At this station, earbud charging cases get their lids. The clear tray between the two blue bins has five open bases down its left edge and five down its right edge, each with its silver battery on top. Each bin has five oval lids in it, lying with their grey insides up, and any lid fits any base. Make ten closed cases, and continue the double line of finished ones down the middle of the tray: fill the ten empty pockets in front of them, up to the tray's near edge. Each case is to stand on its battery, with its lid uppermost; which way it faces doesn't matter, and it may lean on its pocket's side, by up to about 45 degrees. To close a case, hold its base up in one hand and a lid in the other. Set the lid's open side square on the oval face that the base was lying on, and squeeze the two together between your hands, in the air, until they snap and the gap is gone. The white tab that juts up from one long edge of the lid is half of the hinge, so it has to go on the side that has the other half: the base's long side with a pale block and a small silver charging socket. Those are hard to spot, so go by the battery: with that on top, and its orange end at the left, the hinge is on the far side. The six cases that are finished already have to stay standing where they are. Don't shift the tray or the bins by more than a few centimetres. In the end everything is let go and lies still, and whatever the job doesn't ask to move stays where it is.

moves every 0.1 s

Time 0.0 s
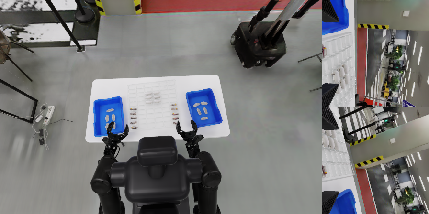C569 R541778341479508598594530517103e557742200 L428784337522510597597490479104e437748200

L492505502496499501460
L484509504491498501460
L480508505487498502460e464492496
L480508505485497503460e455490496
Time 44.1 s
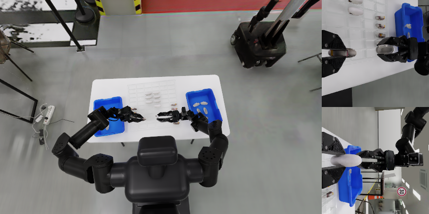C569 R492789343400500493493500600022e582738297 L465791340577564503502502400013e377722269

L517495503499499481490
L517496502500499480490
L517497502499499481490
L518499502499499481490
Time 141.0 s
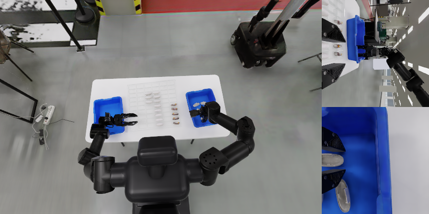C569 R587827353507600501482500598028e611711291 L458787339600501508508500400044e400749262

R500493499500500500480 L521500501500501500510
R499487499500500500493 L521499500
R499474501500501505493 L519499500
R497465502499501510492 L518500499
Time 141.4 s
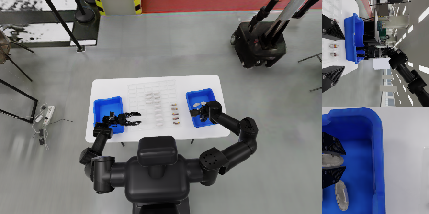C569 R585821351501600499481501598022e613708289 L465786340600501508508501400050e401750262

R500465505500502510490 L515501499
R495467504501502510490 L514501499
R490466501500501510490 L514501499
R488464502500501511490 L514501499
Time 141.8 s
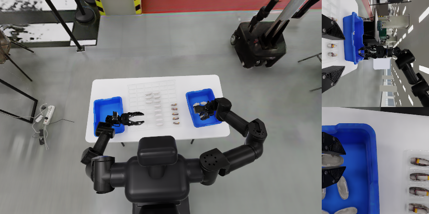C569 R580808351485599497483500599022e617703284 L470787341600501508508501400050e403751262

R493475503500501507490 L510501499
R492477502500501507490 L511500499
R481474500499501512490 L514500500
R484473502500501511490 L515500499
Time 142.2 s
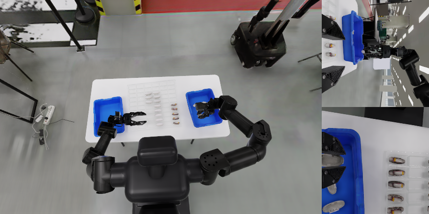C569 R573798351470595496484499599022e619700282 L474787341600501508508501400050e404751262

R482477501500501512490 L517500500
R477477499499501516490 L520500501500500501500
R475481499499502517490 L522500501
R476485499499503517490 L521499500
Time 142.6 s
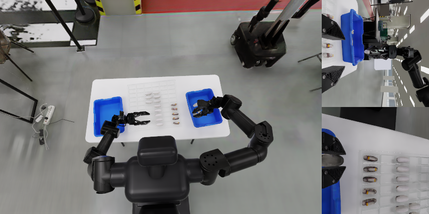C569 R561790350448585494485498599022e620700280 L481787342600502508508501400050e406752263

R474489498498502517490 L521499500
R473491498498502517490 L521499501
R468493498498501517490e495517502 L522500501
R467494497498501517490e494519502 L522499501
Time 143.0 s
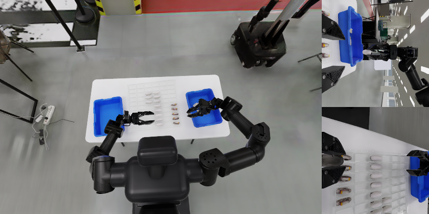C569 R548785348428569493488497599022e618704281 L489788342600502508508501400050e409753264

R466494497498501518490 L521499500
R467495497498501518490 L521499500499501500500
R467495498498501518490 L522499501
R467496497498501517490 L522498501
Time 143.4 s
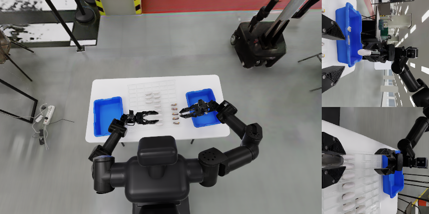C569 R534782347412547492490498599022e615712283 L497788343600502508508500400050e412754265

R467496497498501517490 L521499501
R469497497498501517490 L520500500
R481500498498501510490 L513500500
R484501498499501508490 L511501500
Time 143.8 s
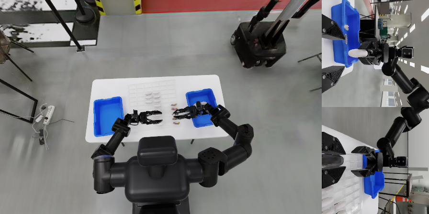C569 R523780345404528493492499600022e609720285 L504787343600502507507500400050e415755266

R483497500499501511490 L512501501
R482499498498500511490 L513500500500500501500
R490501500499500506490 L509500500
R492500501500501506490 L509499500
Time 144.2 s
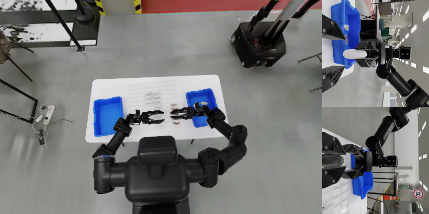C569 R517779345401515493493499600022e605727286 L507788344600503508508500400050e416756267

R491498501500501507490 L510500500
R491501499499500506490 L511500500
R493500500499500506490 L509500500
R495500501500501504490e492512497 L507500500
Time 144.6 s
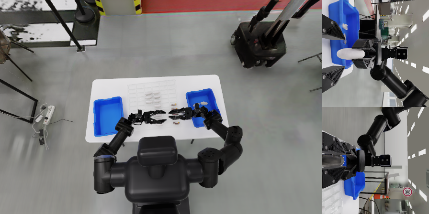C569 R514779345400507493493500600022e601731286 L511788344600503508508500400050e418756267

R494501500500501503490 L507500500
R494499501 L508501500
R495500500 L507501500
R498499501 L504500500
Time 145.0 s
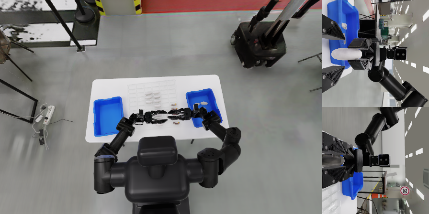C569 R512779344400504494494500600022e600733286 L513788344600503508508500400050e419756268

hold
hold
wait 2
L502499498500500500460
L503497497500500500460
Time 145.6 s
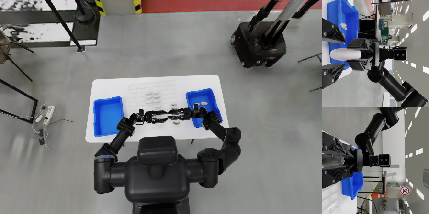C569 R512779345400504494494500600022e599733286 L513787344600503508508500400031e419756268

L502499497500501500460
L500501498499500500479
L500501498499500500479
L500501498500500500479
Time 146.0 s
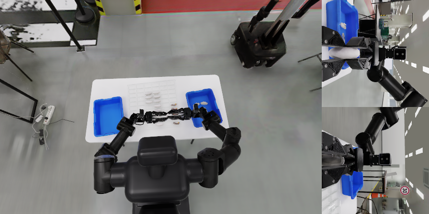C569 R512779345400504494494500600022e599733286 L514787344600503508508500400022e419756268

hold
hold
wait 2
R501500500500500500514 L499501499
R503500501500500499512 L497501499
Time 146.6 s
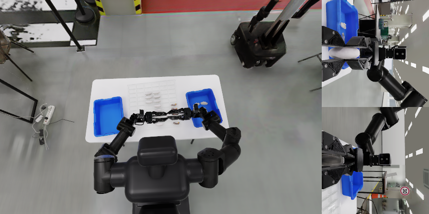C569 R512779344400504494494500600027e600732286 L514787344600503508508500400022e419756267

R510502501500500493509 L488501499
R518504502501500486500 L480500500
R526505503501501482500 L475500502
R525507502501501481500 L474500502
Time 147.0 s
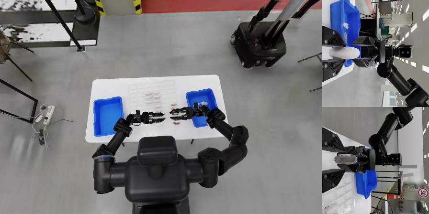C569 R518782345403524494494501600033e607724285 L506787343600503507507500400022e415755266

R524510500501500480500 L472501502500500499490
R523512500501500480500 L472502502
R520514500502501480500 L472503503
R517517499502501480500 L472502503500499499490
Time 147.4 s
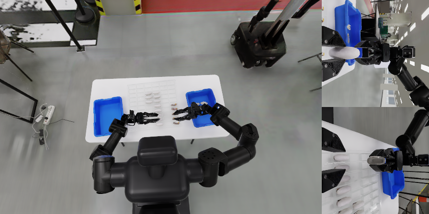C569 R525789344414551495494500600033e614715283 L496788342600502506506500400022e412754265

R513518498501501481500 L474503503
R511519499501501481500 L477503503
R509520499501500480500 L483501502500499499490
R508520499501500480500 L487501502
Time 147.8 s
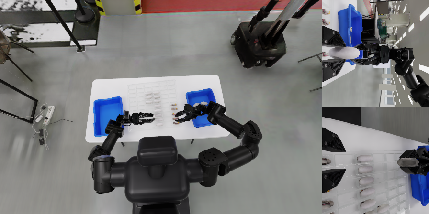C569 R529798344433574496495501600033e615711284 L488789342600501506506500400022e411754265

R506520499501500481500 L493501502
R502520498501500482500e492507510 L497499503
R501520499501500482500e488510513 L498498503
R500520499501500482500 L498498503
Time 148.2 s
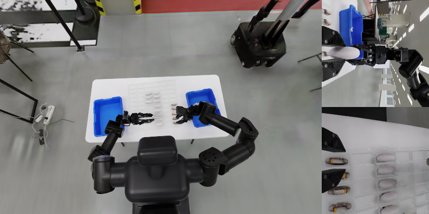C569 R532808343457590498496500600033e611713289 L487790342600501507507499400022e411754265

R500520499501500482500 L498498502
R499518499500500484500 L499498502
R499513499500500489500 L499499502
R501510500500500490500 L499499502
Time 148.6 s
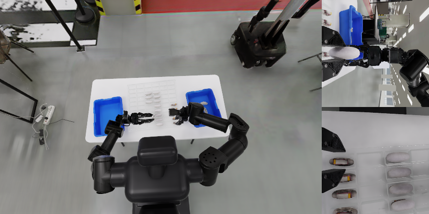C569 R532814343477597499496501600033e603717297 L487790342600500507507499400022e411754265

R503510500501500490500
R500508500501499491500
R502508500500500492500
R501506500500500494500
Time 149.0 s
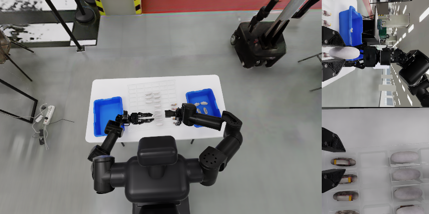C569 R532818343488599499495500600033e597719302 L487789343600500507507499400022e411754266

R503506501500501493500
R503507501500501491500
R502506501500500491500
R502504501500500495500
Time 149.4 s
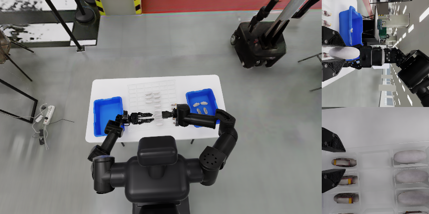C569 R532820343499600499496501600033e591720305 L487789343600500507507499400022e410754266

R503501502
R504500502
R504500501
R504500501
R503500501
R503500501
R502500501
R502500501
R502501501
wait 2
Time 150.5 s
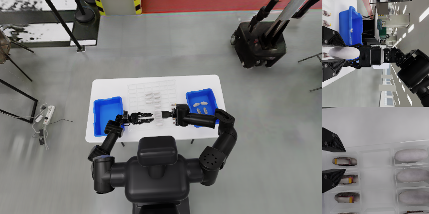C569 R532820343500600500496500600033e591720306 L487789343600500507507499400022e411754266

hold
hold
R501502501500502500485
R502504502500505500485
R500506500500504500489
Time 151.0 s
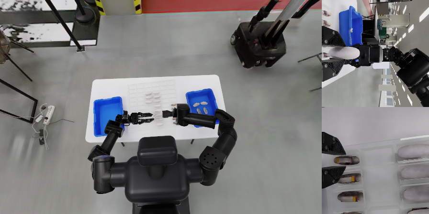C569 R534821344500600500500500600021e591721305 L487789343600500507507499400022e411754266

R497507499
R495506498
R495506499
R494507499
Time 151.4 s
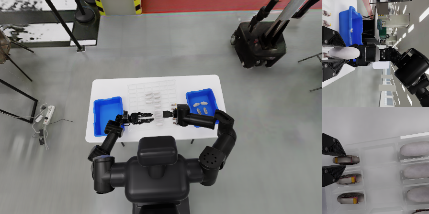C569 R535824344501600500501500600018e590722305 L487789343600500507507499400022e411754266

R494506499
R495503499
R495501499
R495500500
R495500500
R495500500
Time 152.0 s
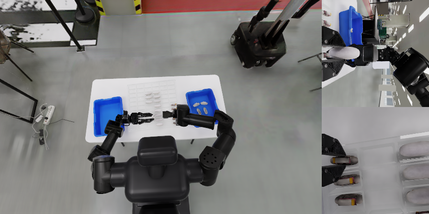C569 R534825344500600500501500600018e590723305 L487789343600500507507499400022e411754266

R496500500
R497500500
hold
hold
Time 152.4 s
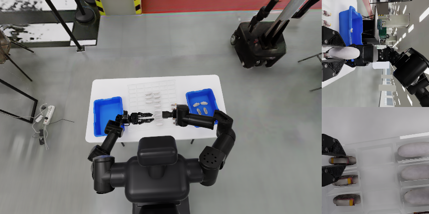C569 R533825344500600500501500600017e589723305 L487789343600500507507499400022e411754266

R499499500500500500482
R500499500500500500482
R500494500500500500488
R500488501500500500488
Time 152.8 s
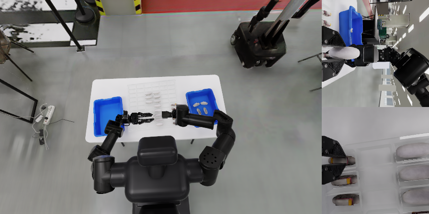C569 R532824344500600500500500600012e590722305 L487789343600500507507499400022e411754266

R500478502500500500488
R502471504
R499468505500500507490
R496468505500500514490
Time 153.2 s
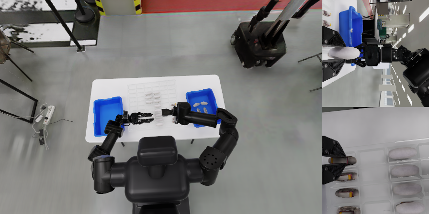C569 R530813344493600499499501600012e594718305 L487789343600500507507499400022e411754266

R496469505500501517490
R492470502499501519490
R490473501500501519490
R489476502500501519490
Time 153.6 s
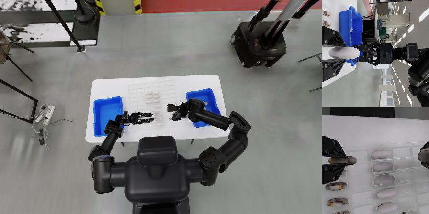C569 R524801345465594498498501600012e605714296 L487789343600500507507499400022e411754266

R488482500499500519490
R491486502499501518490
R491490501499501518490
R491492501499501519490
